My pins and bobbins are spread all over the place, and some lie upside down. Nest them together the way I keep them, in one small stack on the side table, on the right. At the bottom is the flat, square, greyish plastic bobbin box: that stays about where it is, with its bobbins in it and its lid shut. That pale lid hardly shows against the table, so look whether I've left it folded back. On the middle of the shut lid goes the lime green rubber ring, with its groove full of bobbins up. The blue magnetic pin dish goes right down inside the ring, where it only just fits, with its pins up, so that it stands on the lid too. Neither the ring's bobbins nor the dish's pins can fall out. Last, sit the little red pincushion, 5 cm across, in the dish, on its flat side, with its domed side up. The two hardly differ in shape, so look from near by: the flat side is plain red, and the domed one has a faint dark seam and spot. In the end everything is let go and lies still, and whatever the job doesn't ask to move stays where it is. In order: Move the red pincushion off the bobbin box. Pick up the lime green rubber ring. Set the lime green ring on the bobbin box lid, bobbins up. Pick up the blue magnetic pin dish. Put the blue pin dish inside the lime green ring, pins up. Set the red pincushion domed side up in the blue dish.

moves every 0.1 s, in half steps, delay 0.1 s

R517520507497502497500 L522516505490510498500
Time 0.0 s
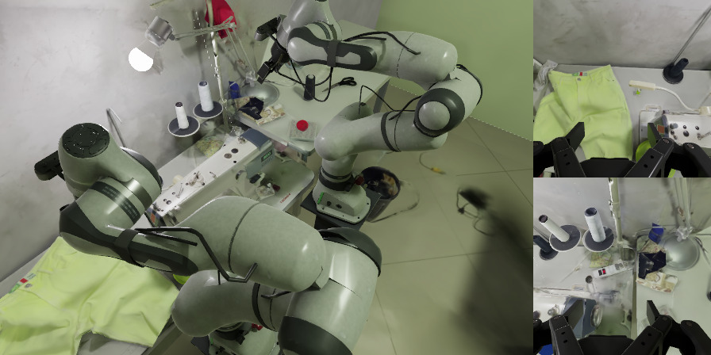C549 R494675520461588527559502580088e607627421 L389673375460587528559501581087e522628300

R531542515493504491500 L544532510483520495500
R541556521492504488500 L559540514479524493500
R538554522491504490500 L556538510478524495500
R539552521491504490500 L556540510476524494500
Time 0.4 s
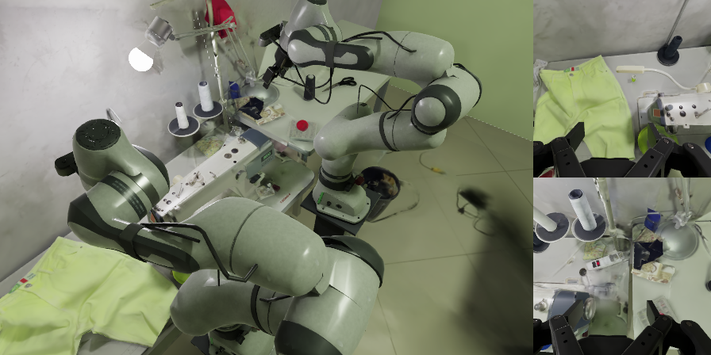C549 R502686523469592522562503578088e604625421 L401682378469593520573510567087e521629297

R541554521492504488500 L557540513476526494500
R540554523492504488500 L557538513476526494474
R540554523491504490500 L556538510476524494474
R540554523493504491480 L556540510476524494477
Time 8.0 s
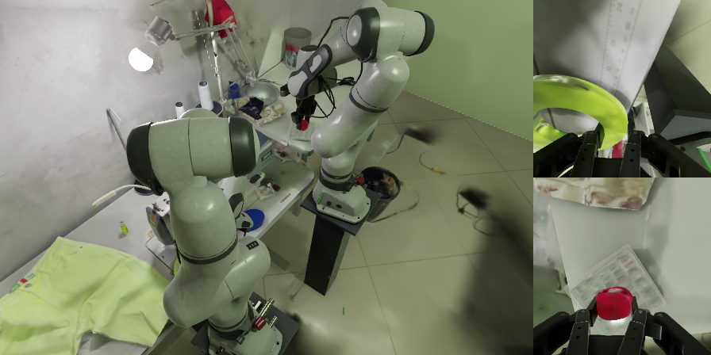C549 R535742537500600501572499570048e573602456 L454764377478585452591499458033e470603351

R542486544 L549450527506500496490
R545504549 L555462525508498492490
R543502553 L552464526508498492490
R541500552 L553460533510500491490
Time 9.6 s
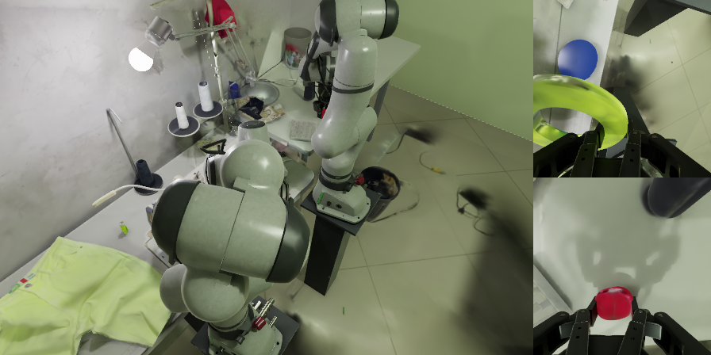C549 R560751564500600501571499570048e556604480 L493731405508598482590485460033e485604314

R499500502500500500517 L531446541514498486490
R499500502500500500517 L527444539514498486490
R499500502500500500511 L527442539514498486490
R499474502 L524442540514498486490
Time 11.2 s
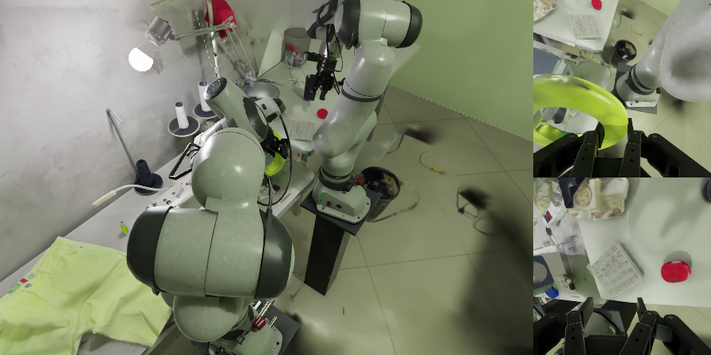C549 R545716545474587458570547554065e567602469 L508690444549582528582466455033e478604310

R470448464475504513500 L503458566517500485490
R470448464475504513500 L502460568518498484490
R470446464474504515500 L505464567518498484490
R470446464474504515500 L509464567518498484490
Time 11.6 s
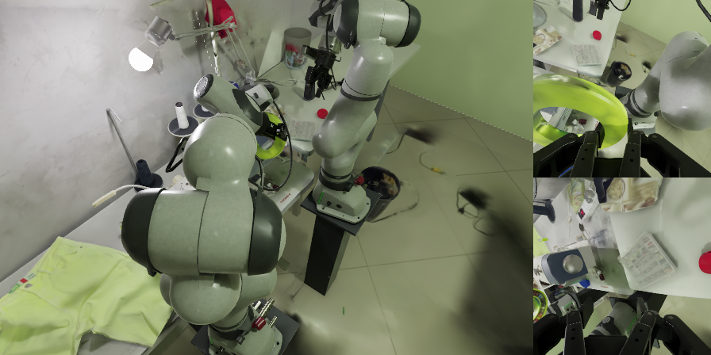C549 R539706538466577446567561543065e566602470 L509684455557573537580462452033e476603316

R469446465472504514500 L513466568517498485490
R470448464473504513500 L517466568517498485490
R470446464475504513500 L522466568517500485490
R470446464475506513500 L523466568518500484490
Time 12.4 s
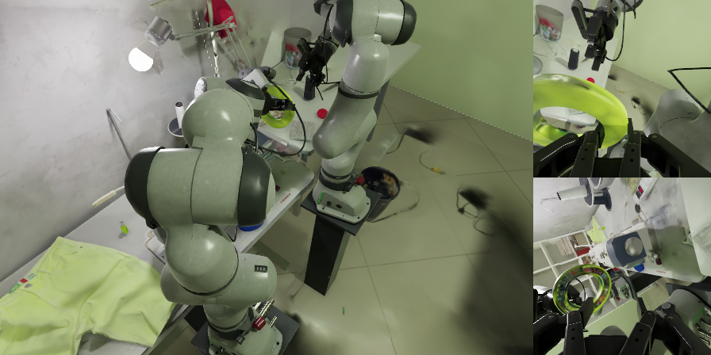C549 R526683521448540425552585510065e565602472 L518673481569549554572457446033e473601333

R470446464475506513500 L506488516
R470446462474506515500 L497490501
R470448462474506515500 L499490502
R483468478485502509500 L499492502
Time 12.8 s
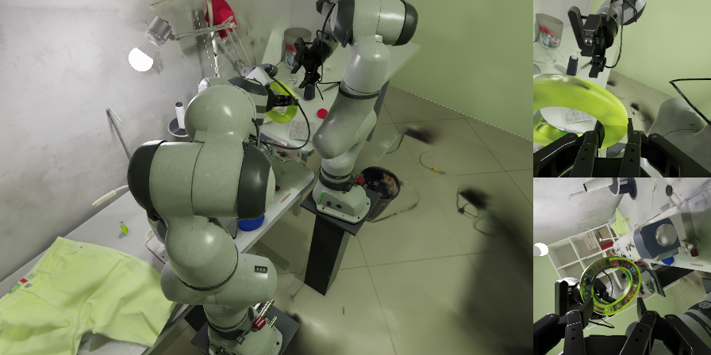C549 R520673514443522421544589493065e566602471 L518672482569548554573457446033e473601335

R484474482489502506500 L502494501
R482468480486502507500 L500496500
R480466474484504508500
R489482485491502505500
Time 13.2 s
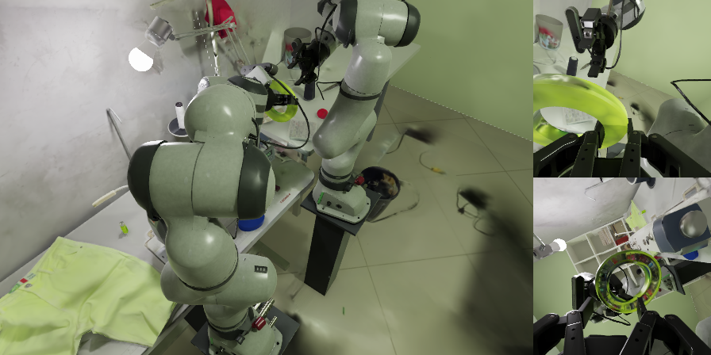C549 R517667511441512420539591484065e567602470 L518672482569548554572458446033e473601335

R492482488492502503500
R492482488492502503500
R490484487491502505500
R492486488494502504500
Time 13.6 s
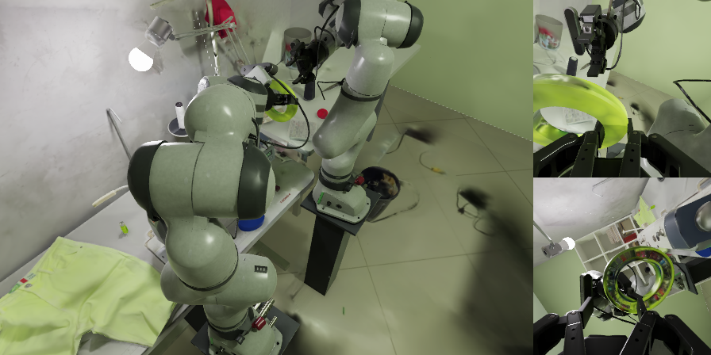C549 R515664508440506420537591479065e568602469 L518672482569548554572458446033e473601335

R493488491495500502500
R493488491495500502500
R493486491494502504500
R494490493495502502500
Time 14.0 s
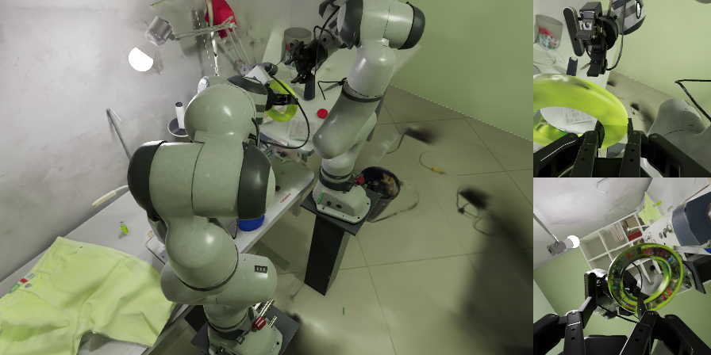C549 R513662507439501421534590475065e569602468 L518672482569548554572458446033e473601335

R498494495
hold
hold
hold
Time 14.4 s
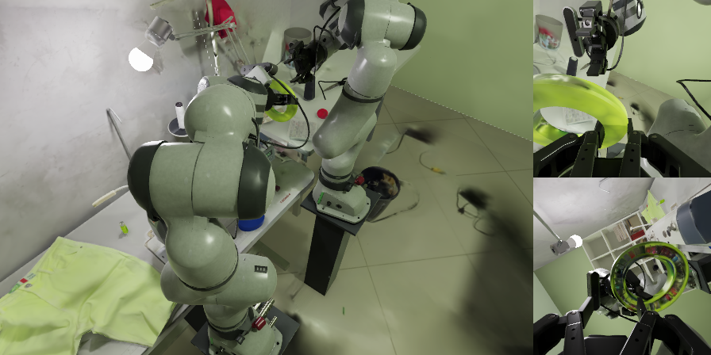C549 R513661506439501421534590474065e571602466 L518672482569548554572458446033e473601335

R484500487
R468500474
R455502462
R458504465
R474502478
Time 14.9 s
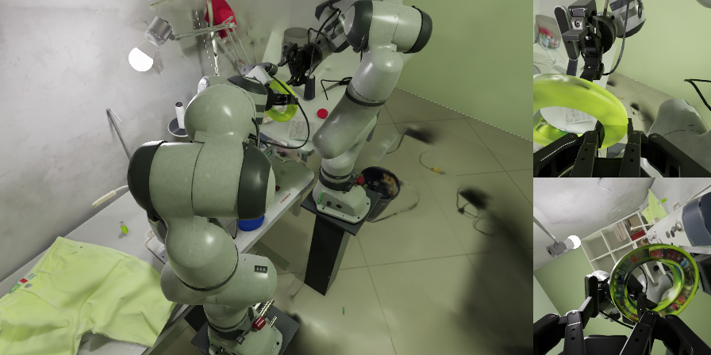C549 R505661500439501421535590474065e574602462 L518672482569548554572458446033e473601335

R480500481
R482500480
R480500476
R486502486
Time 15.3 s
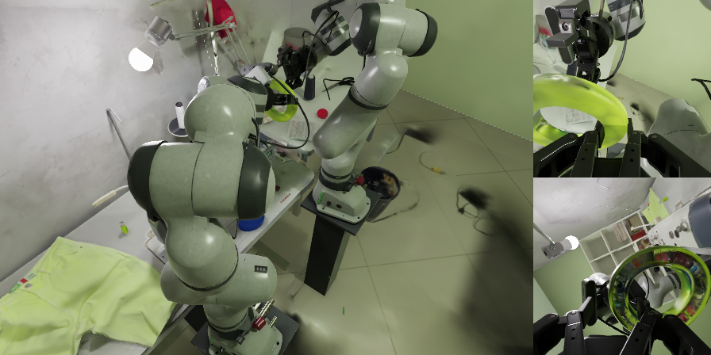C549 R502661496439501421534590474065e576602459 L518672482569548554572458446033e473601335

R491500490
R491500490
R490500487
R490500487
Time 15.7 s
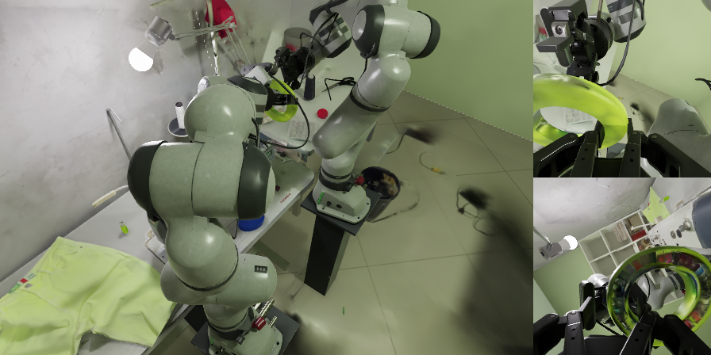C549 R501661494439501421535590474065e577603457 L518672482569548554572458446033e473601335

R490500487
R492500488
R496500494
hold
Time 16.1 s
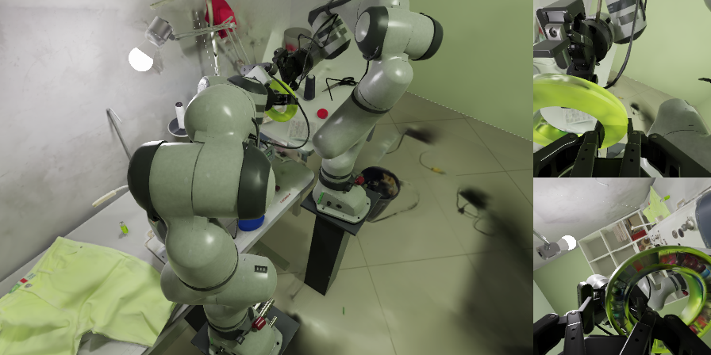C549 R499662492439501421535590474065e578603456 L518672482569548554572458446033e473601335

R498500499500500500460
R498500499500500500460
R500500500500500500460
R500500500500500500460
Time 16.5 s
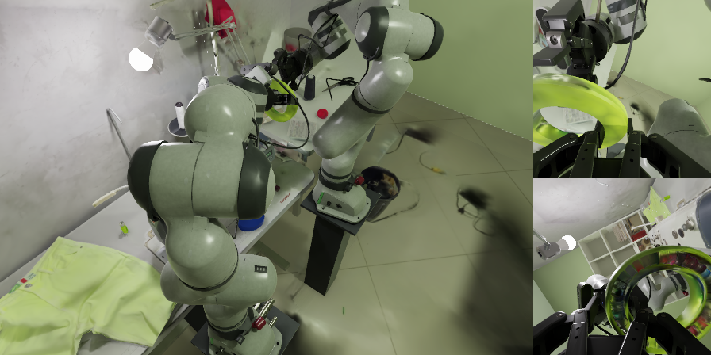C549 R499662492439501421535590474043e578603455 L518672482569548554572458446033e473601335

R500500500500500500460
R500498500499500502466
R500498500499500502467 L503504499
R500498500499500502467
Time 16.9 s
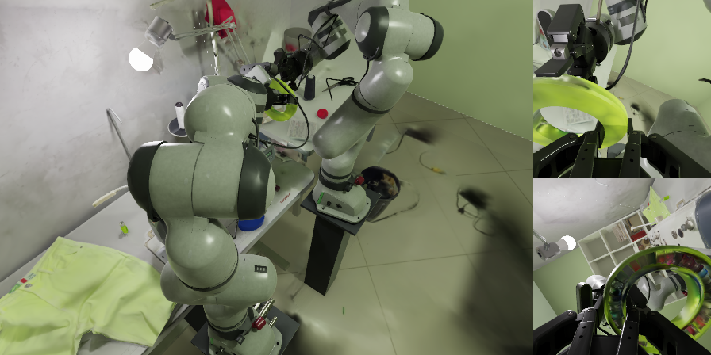C549 R499662492439501421534590474034e578603455 L518671482569548554573458446033e473601335

hold
hold
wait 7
L502502501500502500529
L502502501500502500529
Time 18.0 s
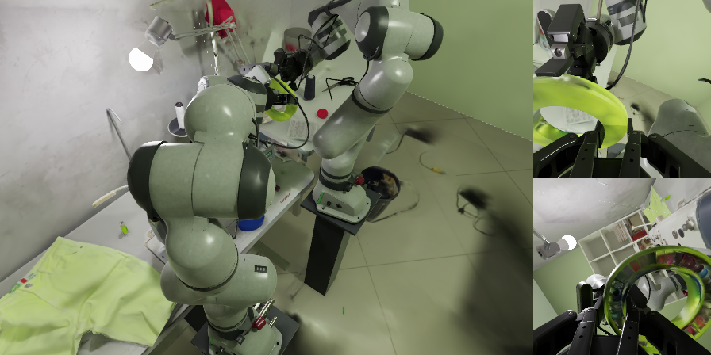C549 R499662492439501421534590474034e578603456 L518671482569548554573458446033e473601335

L502502501500502500529
R502506501 L497498503502498501521
R504506500 L497496503502498501513
R503504499 L498498499
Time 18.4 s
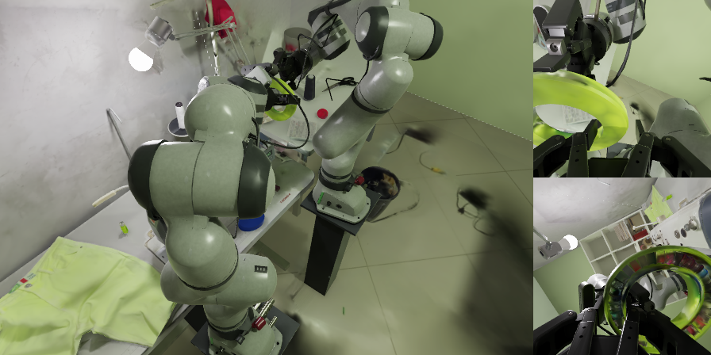C549 R499661492439500421534590474034e578603456 L518672482569548554572458445061e473601335

hold
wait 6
R511508520504502495490 L484500480500504500500
R521516537506504490490 L471502460501506503500
R524536547513508479490 L465518449504518512500
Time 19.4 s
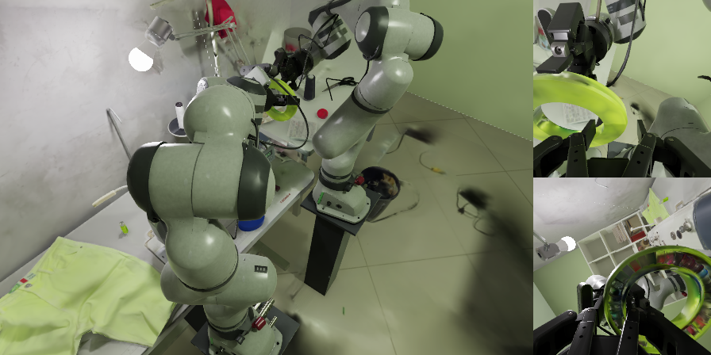C549 R501663496437505422537590476034e578603455 L515672479570548553572459444061e473601334

R514552540515508474490 L476534453505528519500
R508562534520510472490 L482550464504534521500
R510558532519510471490 L479554467506532522500
R514558534519512469490 L482552464506532522500
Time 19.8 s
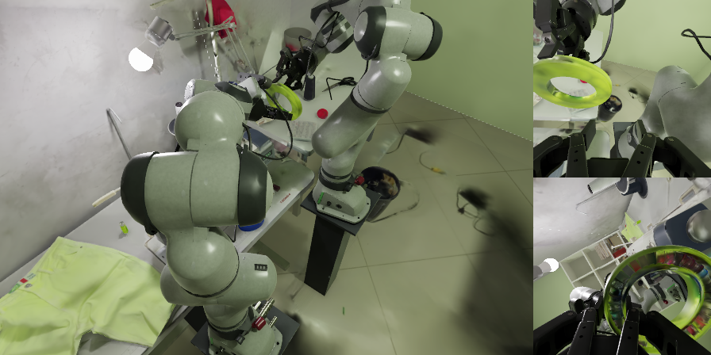C549 R504675504435528429553583484034e577603454 L511681470572557540563472427061e472601331

R513558531519512471490 L485552463506532522500
R510562532520512472490 L482552464504532521526
R513562531519510471490 L480554466504530521526
R513560531519510469490 L482554466506530522523
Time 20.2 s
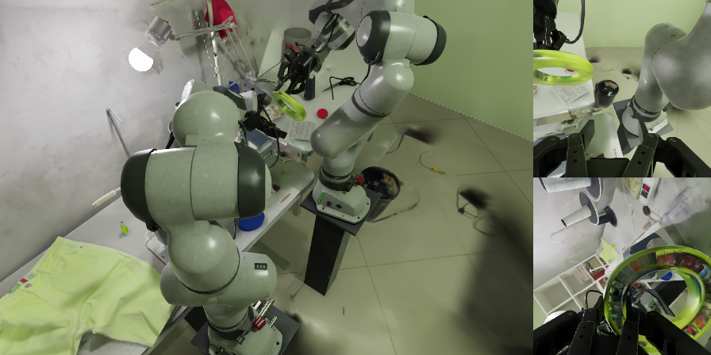C549 R507688511438551440569572490034e578603450 L508692462570566527548485413073e471601334

R513560531519512469490 L482552466506530522514
R512560533520512472490 L482554466504532521506
R516562530520512472490 L480554466504532521500
R513562531519512469490 L480554466506530522500
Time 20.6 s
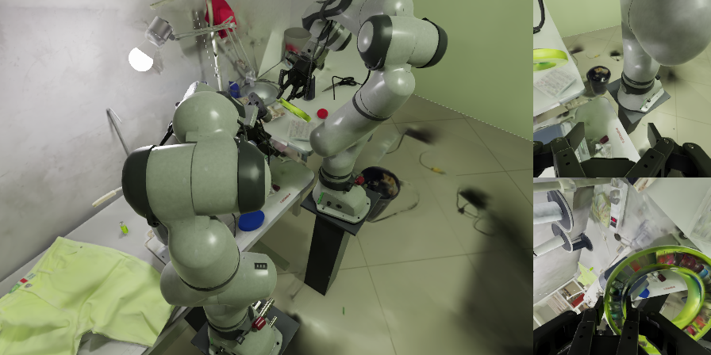C549 R510703519448573456583555493034e577604446 L504704454563577514525497403087e471601336

R511562531519512469490 L482554464506530522500
R511560531519510471490 L482554466506530522500
R515562532519512471490 L481554468506532522500
R515564532519512469490 L478554469508532523500
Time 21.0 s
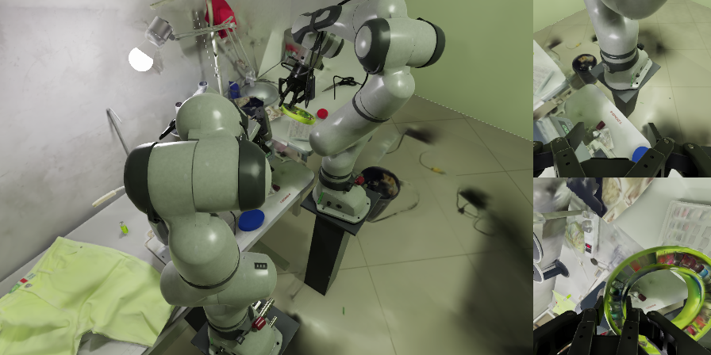C549 R513715526463588471593536492034e574603445 L500715447552585504502504400087e472601337

R515564532521512470490 L481554468508530523500
R513564531521510470490 L479554467506530522500
R515562532519510469490 L479554467506530522500
R515564532519512469490 L477554471506530522500
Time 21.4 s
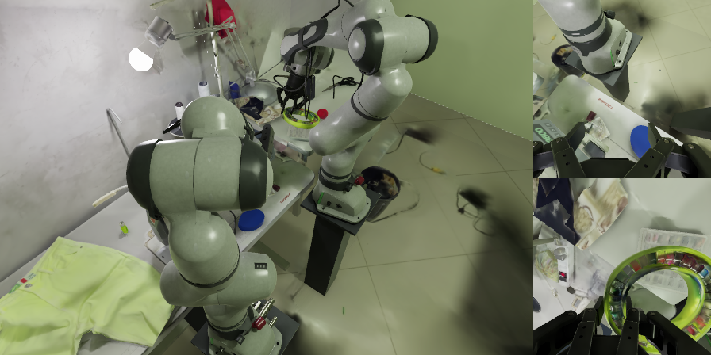C549 R516728532481597487598517488034e569602447 L496726440539592499478508403087e472601338

R516564535519512469490 L479556472508530523500
R514562530518510473490 L477556473508530523500
R513558527517508475490 L476554475508530523500
R506552518511506485490 L473554476506530522500
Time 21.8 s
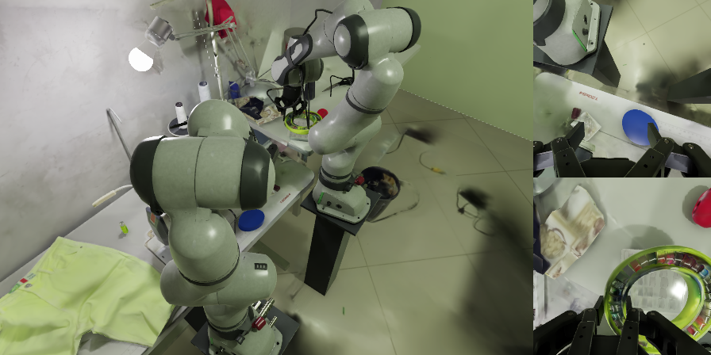C549 R518739537498600499598502483034e562601453 L492736434525597497459508409087e473601340

R503548508505502493490 L472556478506530522500
R500526504 L472552484507528520500
R500508504 L474544489506524518500
L479534493505518515500
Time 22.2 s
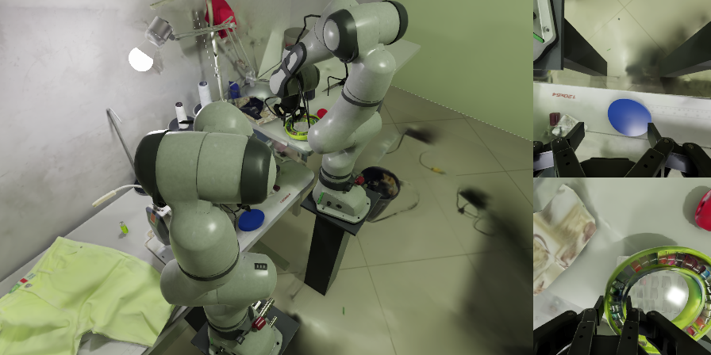C549 R519745538500600501598500481033e558601459 L486746430511599497440505420087e474601343

L488520497502510510500
L490516498503508508500
L489516500502508505500
L487518499501508507500
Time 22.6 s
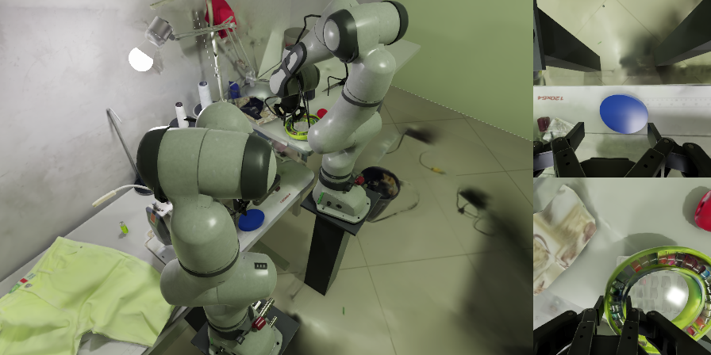C549 R519745538500600501598500482033e558601459 L484750429505600499434502425087e474602346

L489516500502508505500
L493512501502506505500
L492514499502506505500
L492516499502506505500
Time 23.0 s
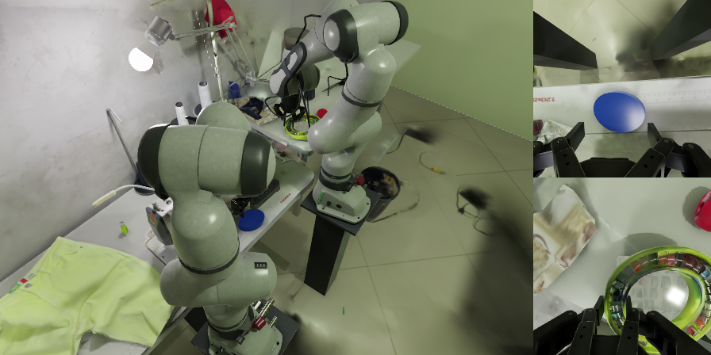C549 R519745538500600501598500482033e558601459 L482753428502600500430501428087e473602348

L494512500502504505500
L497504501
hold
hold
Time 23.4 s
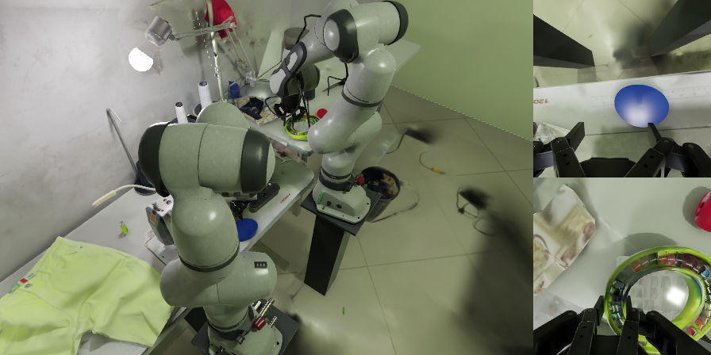C549 R519745538501600501598500482033e558601459 L481754428500600501429500430087e473602349

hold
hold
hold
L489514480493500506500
